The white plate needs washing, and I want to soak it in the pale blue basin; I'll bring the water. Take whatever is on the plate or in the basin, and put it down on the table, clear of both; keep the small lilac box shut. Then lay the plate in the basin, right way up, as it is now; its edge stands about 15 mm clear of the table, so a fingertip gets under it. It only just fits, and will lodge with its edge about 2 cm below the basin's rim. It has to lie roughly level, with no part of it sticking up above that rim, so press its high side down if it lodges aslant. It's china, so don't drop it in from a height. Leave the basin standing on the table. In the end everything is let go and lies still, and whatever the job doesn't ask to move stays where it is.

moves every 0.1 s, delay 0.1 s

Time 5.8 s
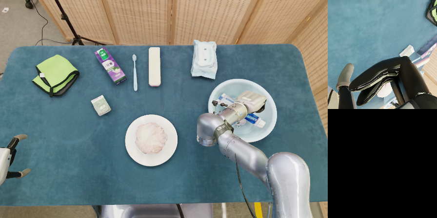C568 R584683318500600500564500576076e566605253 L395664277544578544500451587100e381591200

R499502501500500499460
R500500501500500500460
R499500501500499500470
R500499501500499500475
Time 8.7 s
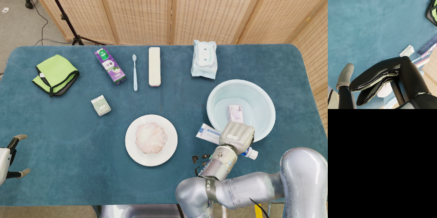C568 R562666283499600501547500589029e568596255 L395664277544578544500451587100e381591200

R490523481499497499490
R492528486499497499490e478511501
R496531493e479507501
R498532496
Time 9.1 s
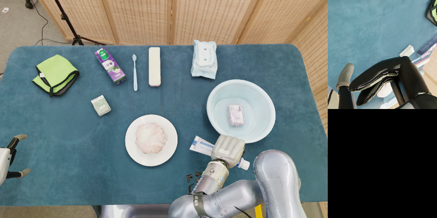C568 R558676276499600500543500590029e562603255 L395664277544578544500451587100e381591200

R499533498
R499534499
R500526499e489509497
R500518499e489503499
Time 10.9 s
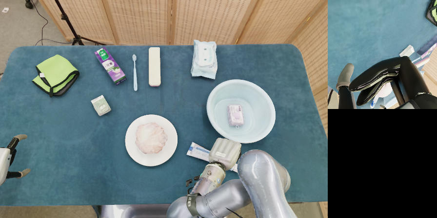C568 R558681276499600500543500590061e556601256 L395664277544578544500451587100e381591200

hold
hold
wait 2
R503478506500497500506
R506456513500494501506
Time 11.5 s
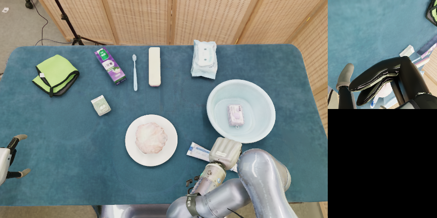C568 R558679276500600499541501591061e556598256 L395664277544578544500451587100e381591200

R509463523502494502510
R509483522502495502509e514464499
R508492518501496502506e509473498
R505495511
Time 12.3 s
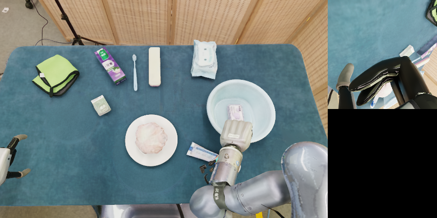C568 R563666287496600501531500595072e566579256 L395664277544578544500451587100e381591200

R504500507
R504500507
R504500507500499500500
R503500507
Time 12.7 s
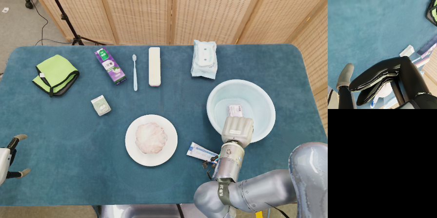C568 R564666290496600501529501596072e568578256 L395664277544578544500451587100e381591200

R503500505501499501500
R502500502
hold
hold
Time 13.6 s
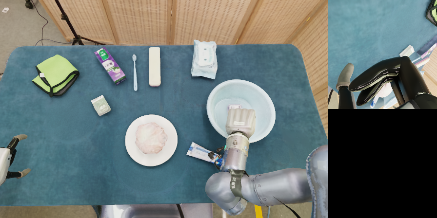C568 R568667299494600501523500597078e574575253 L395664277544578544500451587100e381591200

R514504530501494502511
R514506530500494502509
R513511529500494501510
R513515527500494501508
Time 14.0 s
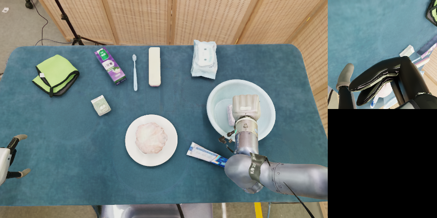C568 R573669312491600502515499599088e580574250 L395664277544578544500451587100e381591200

R509524519500495501508
R507529515500496501506
R503534508499497501505
R502534504
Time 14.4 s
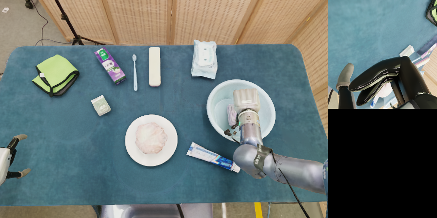C568 R577679320490599502508499600093e583582250 L395664277544578544500451587100e381591200

R500533500
R500530499
R500523500
R500517499
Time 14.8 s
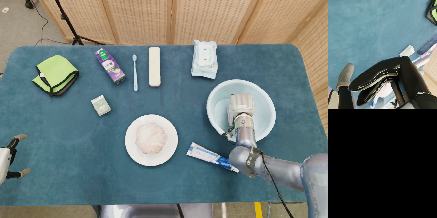C568 R578691321490599502508499600093e582593251 L395664277544578544500451587100e381591200

R500508500500500500460
R500503499500500500460
R500501500500500500460
R500501500500500500460
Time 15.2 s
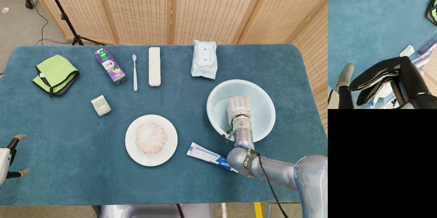C568 R577694321489599501508499600087e581596250 L395664277544578544500451587100e381591200

R500501500500500500460
R500488500
R500476499
R501460503
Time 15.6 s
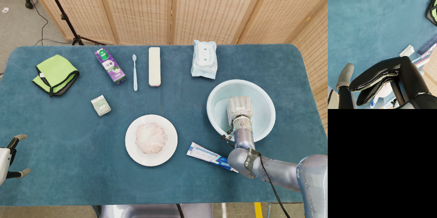C568 R577693320489599500507501600087e581595250 L395664277544578544500451587100e381591200

R501453504
R501450504
R500450503
R499470503
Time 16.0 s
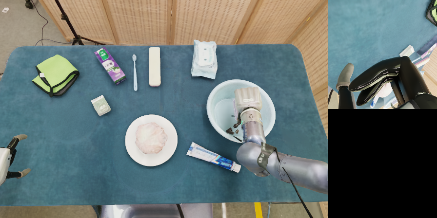C568 R578674320490599501508500600087e583578249 L395664277544578544500451587100e381591200

R499490503
hold
hold
hold
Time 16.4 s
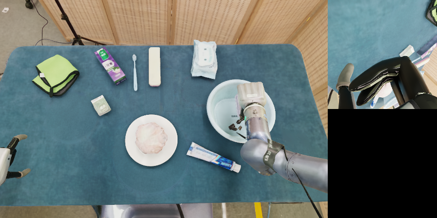C568 R578669321489599501508499600087e583573248 L395664277544578544500451587100e381591200

R486499503500496500490
R473499505500492500490
R465498507500490500490
R465498507500491500490
R466498508501491500490
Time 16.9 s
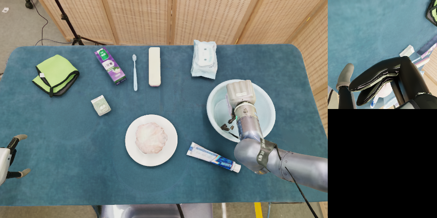C568 R568669323490599500498500600087e581573250 L395664277544578544500451587100e381591200

R466498508501491500490
R466498507500491500490
R466497507500491501490
R466498508500491501490
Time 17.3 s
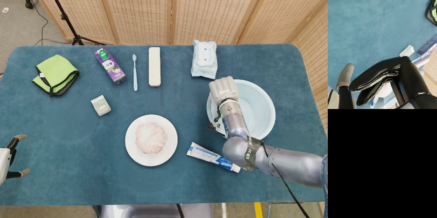C568 R554668325490599499485500599087e576573252 L395664277544578544500451587100e381591200

R467498508500491500490
R466498507501491500490
R466498507501491500490
R466500507500491500490
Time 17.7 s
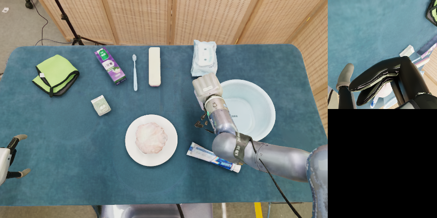C568 R541668328490599498473500596087e572575254 L395664277544578544500451587100e381591200

R466501507500491500490
R468508506500492500490
R470514506500492500490
R477522504500494500490
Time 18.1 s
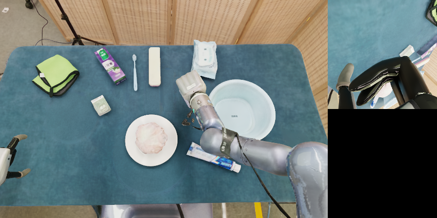C568 R528670331490599496462500592087e567578256 L395664277544578544500451587100e381591200

R483527502500495501490
R491532500
R497533500
R498533500
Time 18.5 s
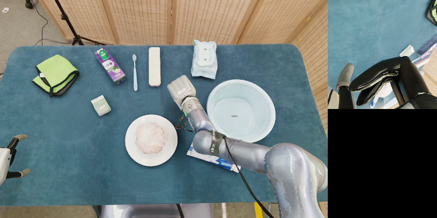C568 R522682332490599496457499590087e564589257 L395664277544578544500451587100e381591200

R499533499
R499525499
R499518499
R499507501501500500518
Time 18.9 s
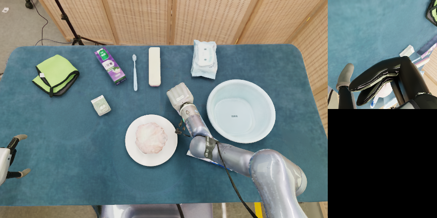C568 R522693332490599495456500590087e562600256 L395664277544578544500451587100e381591200

R500502500500500500518
R500499501500500500514
R500499501500500500505
R501499502
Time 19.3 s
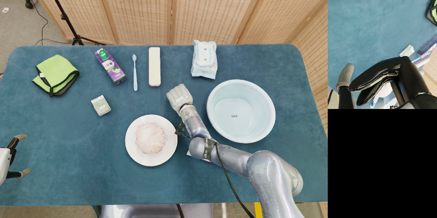C568 R522695331490599495456500590094e561602255 L395664277544578544500451587100e381591200

R501499502
hold
R499476500
R500452500
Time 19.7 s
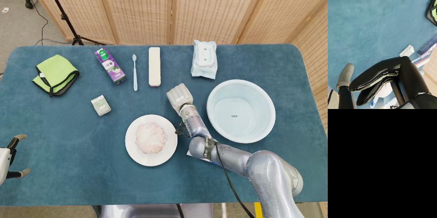C568 R522694331490599495456500590094e561600255 L395664277544578544500451587100e381591200

R502463505
R503489504
R500503497
R500502498
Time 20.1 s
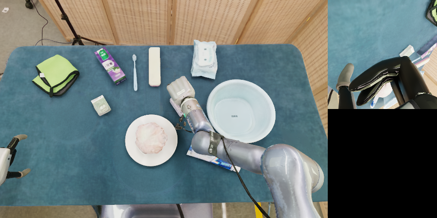C568 R522682332490599496456499590094e563590257 L395664277544578544500451587100e381591200

hold
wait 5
R492497489501497499500
R483495478501494498500
R478493474502492498500
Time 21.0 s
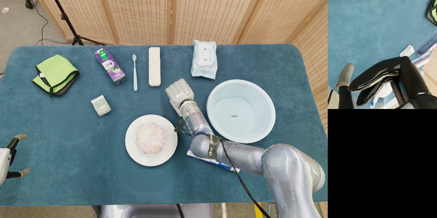C568 R520683328491600495454500589094e563590257 L395664277544578544500451587100e381591200

R480491476502493498500
R480492475502493498500
R480492475502493499500
R480493475502492498500
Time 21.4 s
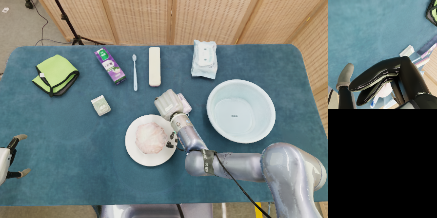C568 R512680318494600497446500584094e562587257 L395664277544578544500451587100e381591200

R480492476502492498500
R487495486501496499500
R490496488501497499500
R488496485501496499500
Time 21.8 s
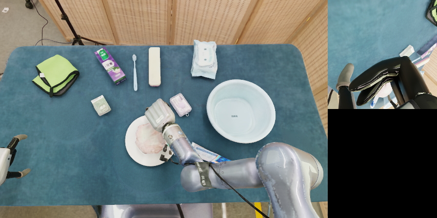C568 R505678309497600498438500578094e559585257 L395664277544578544500451587100e381591200

R486498482500495499500
R492498491501497500500
R494500493501498500500
R494501492500497500500
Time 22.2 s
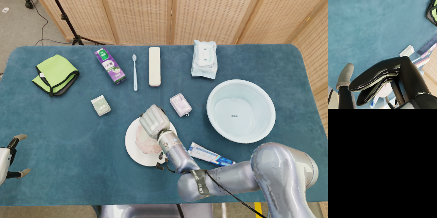C568 R501677303498600499434499575094e557585258 L395664277544578544500451587100e381591200

R493502491
R494502494501498499500
R494502494
R495501494500498500500
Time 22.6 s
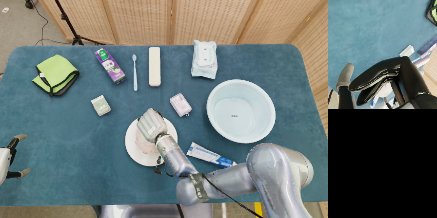C568 R498678300499600500432500573094e556586258 L395664277544578544500451587100e381591200

R495501495
R495501495500498500500
R497501496
R498500498
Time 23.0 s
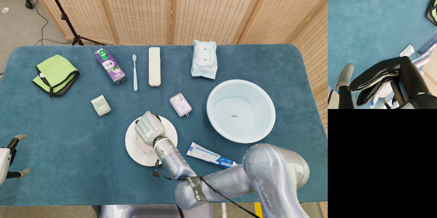C568 R497679298499600499430500572094e555587258 L395664277544578544500451587100e381591200

hold
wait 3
R496507496500499500500
R493514492501498499500
R496516493
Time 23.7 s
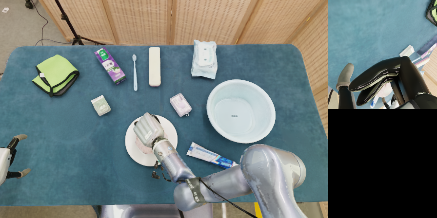C568 R496681297499600500429500571094e554588258 L395664277544578544500451587100e381591200

R499513498
R501508500500500500460
R501504499499500500460
R502504498498500500460
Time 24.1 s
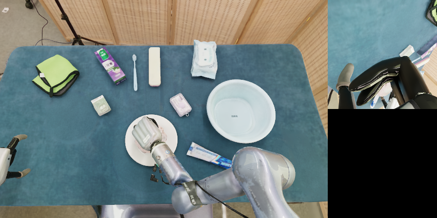C568 R494684297500600502428499570080e552592257 L395664277544578544500451587100e381591200

R502504498498500500460
R501503498499500500460
R501503498499500500476
R501502499
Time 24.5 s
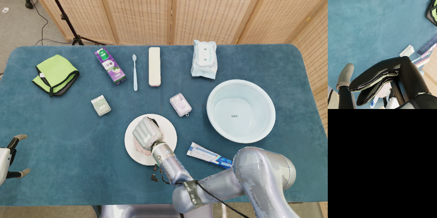C568 R495685296500600500428500570000e553592257 L395664277544578544500451587100e381591200

hold
hold
R500490501
R500481501
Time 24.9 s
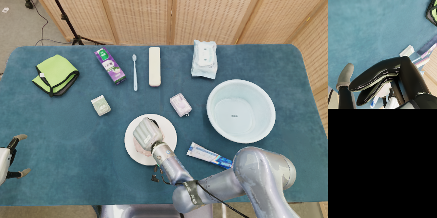C568 R495685296500600499428500570000e553591257 L395664277544578544500451587100e381591200

R498469502
R499462501
R499475502
R499491502
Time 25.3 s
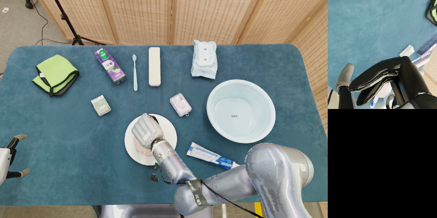C568 R495674296500600499428500570000e554582258 L395664277544578544500451587100e381591200

hold
hold
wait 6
R500500500500500500540
R500500500500500500540
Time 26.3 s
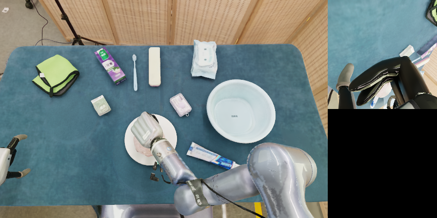C568 R495672296500600500428500570007e554581258 L395664277544578544500451587100e381591200

R500500500500500500540
R500500500500500500540
R500500500500500500540
R500500500500500500539
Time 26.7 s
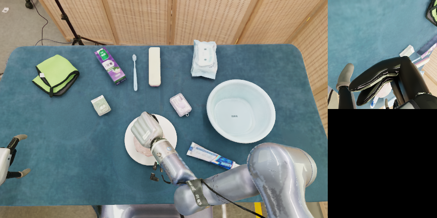C568 R495672296500600500428500570065e554581258 L395664277544578544500451587100e381591200

R500500500500500500525
R500500500500500500511
R500500500500500500505
hold
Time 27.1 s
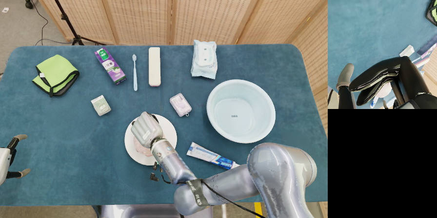C568 R495672296500600500428500570094e554581258 L395664277544578544500451587100e381591200

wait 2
R497511495
R495522490
R497518491
R500515497
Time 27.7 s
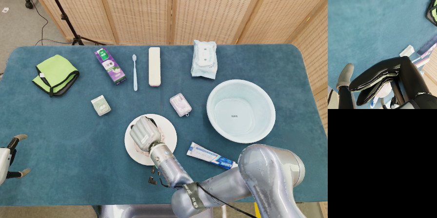C568 R494677293500600500428500569094e552586258 L395664277544578544500451587100e381591200

R501517501
R501520498
R501516499
R501513499
